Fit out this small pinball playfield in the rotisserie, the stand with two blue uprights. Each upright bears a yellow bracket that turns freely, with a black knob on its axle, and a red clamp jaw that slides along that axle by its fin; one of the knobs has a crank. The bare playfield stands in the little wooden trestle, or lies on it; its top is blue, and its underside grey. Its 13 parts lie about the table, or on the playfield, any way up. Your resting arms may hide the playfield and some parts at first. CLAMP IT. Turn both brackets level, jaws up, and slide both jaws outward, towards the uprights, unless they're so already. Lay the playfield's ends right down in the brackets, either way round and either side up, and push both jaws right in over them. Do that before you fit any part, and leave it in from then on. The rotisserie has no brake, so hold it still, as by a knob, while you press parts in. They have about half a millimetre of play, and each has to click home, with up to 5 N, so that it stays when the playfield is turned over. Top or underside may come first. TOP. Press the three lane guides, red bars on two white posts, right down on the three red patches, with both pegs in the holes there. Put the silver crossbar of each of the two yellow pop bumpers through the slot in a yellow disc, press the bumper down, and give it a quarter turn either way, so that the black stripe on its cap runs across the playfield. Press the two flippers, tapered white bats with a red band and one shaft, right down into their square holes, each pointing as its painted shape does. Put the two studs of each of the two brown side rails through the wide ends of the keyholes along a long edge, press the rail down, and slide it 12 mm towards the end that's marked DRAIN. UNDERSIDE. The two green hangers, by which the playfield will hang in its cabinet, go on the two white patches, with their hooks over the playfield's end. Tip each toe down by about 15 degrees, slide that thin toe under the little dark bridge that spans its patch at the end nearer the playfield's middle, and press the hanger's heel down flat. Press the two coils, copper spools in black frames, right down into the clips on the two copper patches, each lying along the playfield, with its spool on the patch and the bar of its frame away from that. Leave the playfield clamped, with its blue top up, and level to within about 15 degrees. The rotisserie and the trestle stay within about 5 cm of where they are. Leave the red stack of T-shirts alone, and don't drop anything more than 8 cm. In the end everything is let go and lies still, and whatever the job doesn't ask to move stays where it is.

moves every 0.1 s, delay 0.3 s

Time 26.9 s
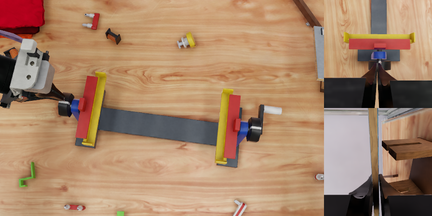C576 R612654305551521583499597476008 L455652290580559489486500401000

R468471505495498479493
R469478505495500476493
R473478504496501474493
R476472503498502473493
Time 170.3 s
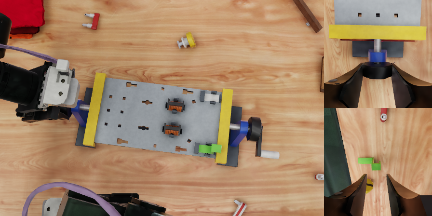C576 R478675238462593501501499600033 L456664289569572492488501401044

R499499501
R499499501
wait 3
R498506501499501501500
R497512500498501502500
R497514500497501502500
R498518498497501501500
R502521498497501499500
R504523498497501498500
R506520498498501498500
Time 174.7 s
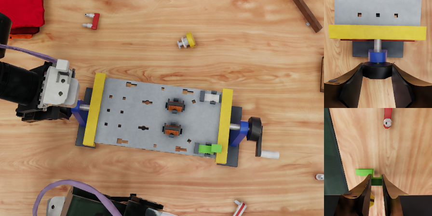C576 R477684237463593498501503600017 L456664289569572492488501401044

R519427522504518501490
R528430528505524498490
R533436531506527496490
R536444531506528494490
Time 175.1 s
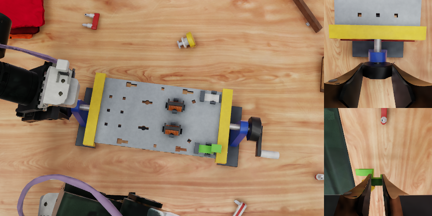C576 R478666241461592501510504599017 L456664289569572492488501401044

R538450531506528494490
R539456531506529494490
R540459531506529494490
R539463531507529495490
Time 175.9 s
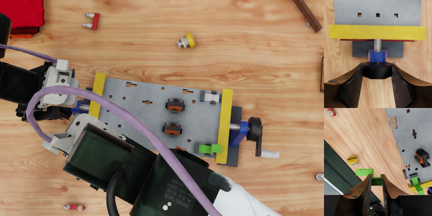C576 R494644260475594523558495581017 L456664289569572492488501401044

R537473532508529494490
R537476532508529494490
R536480532507529492490
R537487532506529491490
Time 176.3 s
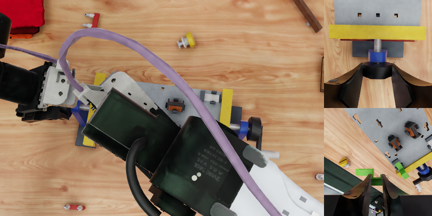C576 R501637268483593532575492565017 L456664289569572492488501401044

R537489532506529491490
R538495531506529491490
R539498530506529491490
R538504531507528491490
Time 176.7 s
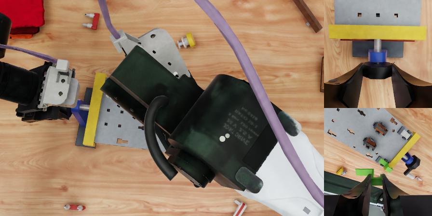C576 R510632279497592538591486539017 L456664289569572492488501401044

R537509532507528491490
R536515532507528491490
R534518531507527492490
R527514523507520492490
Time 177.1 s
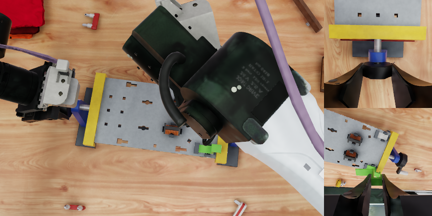C576 R519634288512591539597482514017 L456664289569572492488501401044

R520517517506514493490
R513519513505509493490
R510521512505507494490
R509517512505506495490
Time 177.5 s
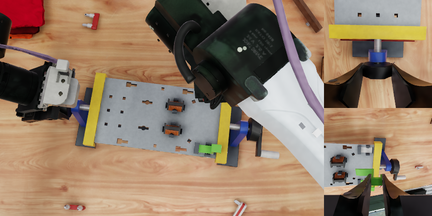C576 R526640293522590537597478495017 L456664289569572492488501401044

R508515511505505494490
R507511510504503494490
R507511508503502493490
R508512507501502492490
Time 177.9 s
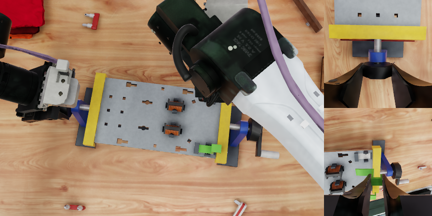C576 R526645294524590537597478491017 L456664289569572492488501401044

R508513506501501491490
R509513506500501491490
R509509505501501492490
R509505504502501493490
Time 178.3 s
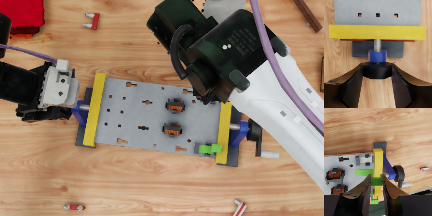C576 R526648295526590535597476490017 L456664289569572492488501401044

R509503504503501493490
R509502504503501493490
R510502504503501493490
R509501504503501493490
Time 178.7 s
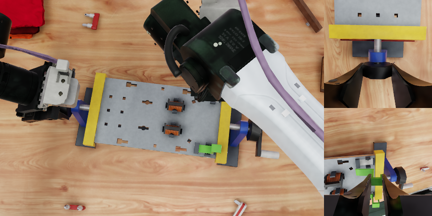C576 R526649295527590535596475491017 L456664289569572492488501401044

R508502503503501494490
R506501503502501496490
R504501502
R501499501
hold
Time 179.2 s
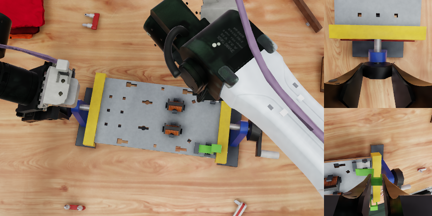C576 R528650296531588536595471489017 L456664289569572492488501401044

hold
hold
hold
R499502499499500500490
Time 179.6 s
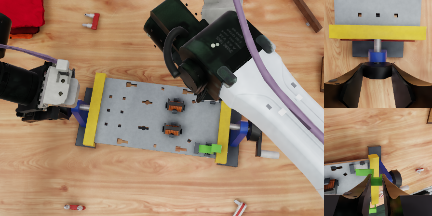C576 R528650296532587537595470489017 L456664289569572492488501401044

R499504499
R499506499498499499490
R500508498497499499490
R500507498
R500505498
R500503498
R500502498
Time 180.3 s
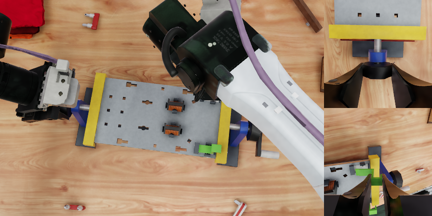C576 R528651297533587535594469489017 L456664289569572492488501401044

R500502498
R500502498
R500502498
R500502498
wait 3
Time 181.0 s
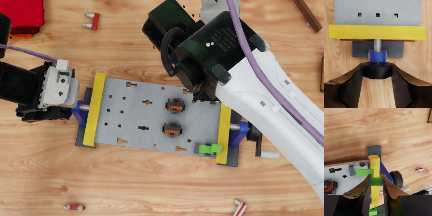C576 R528652296534587535594468489017 L456664289569572492488501401044

hold
R499502500499500500490
R498504500
R498506500498500499490
R499508500
R499507500
R499505500499500499490
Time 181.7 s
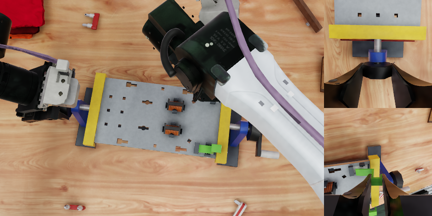C576 R528653296534588534594467490017 L456664289569572492488501401044

R499503500
R499502500
R499502500
R499502500
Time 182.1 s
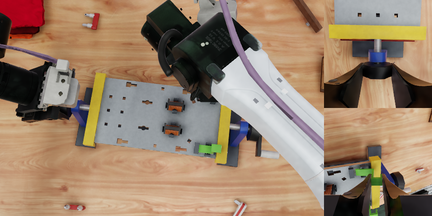C576 R528654296535588533594467490017 L456664289569572492488501401044

R499502500
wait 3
R497500502501501501490
R495500502501501503490
R493500503502502504490
R490500504503503506490
R487500505504503507490
R485499506505503509490
R484500506505502510490
R483500506505500512490
R483500505505499512490
R482501505504499512490
R483500505504498511490
R483500505503498511490
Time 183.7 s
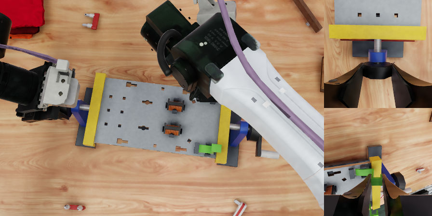C576 R528655296534588533594467490017 L456664289569572492488501401044

R484500505504498511490
R484500505504499512490
R485500505504500512490
R486499506504501511490
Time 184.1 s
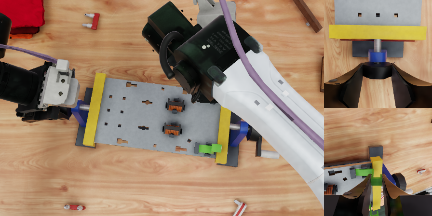C576 R528655296533588534594468491017 L456664289569572492488501401044

R489499505503501508490
R490498506503502507490
R490498506503502506490
R490498506503501506490
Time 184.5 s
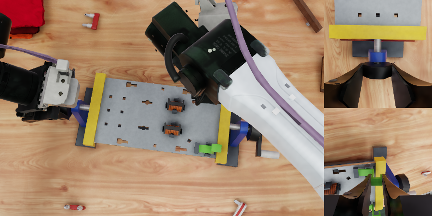C576 R527655296528589535596474491017 L456664289569572492488501401044

R490498506503501506490
R490498505503501506490
R490498505504501505490
R490498505504501505490
